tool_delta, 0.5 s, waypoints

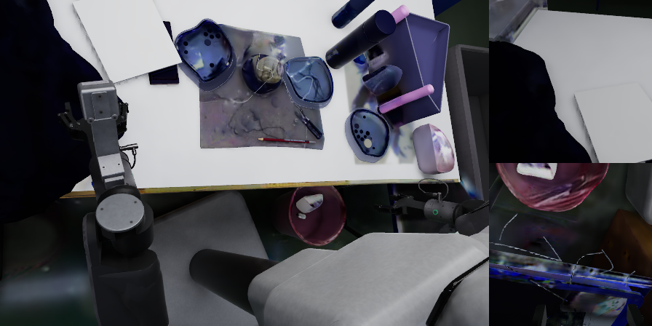R 804 877 80, -20 95 23, -92 -10 -38, 69. L -28 665 213, -22 56 80, 96 0 27, 70. Camera 849, 36 92 18, 93 -36 0

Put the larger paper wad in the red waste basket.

R454458423483518498501
